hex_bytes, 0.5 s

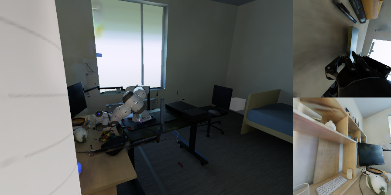R -529 748 1472, -23 65 73, -27 -76 59, 25. Camera 784, 0 29 96, 100 0 0

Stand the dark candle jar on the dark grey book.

7CF7BE63584784A7DB99D
